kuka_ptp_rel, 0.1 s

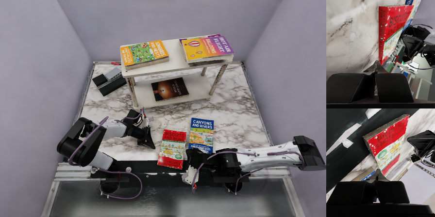R joints 88 52 20 -23 13 -73, 76 -89 52, 24 55 -80, 31 74 60, 0. L joints -27 87 25 -6 51 -28, 121 88 26, -17 -80 -58, -8 -58 81, 0. Camera -110 43 851, 49 -1 -87, -1 -100 0

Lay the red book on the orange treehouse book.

R: PTP_REL {A1 0.12, A2 -0.17, A3 -0.26, A4 0.22, A5 0.07, A6 0.04}
L: PTP_REL {A1 -0.12, A2 -0.29, A3 -0.20, A4 0.28, A5 -0.24, A6 -0.40}
